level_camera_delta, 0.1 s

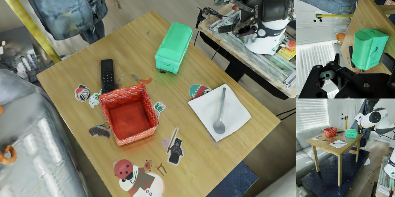R 192 396 451, -89 42 16, 41 90 -11, 88. Camera 550, 0 90 44, 100 0 0

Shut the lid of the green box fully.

R502500501500499500500
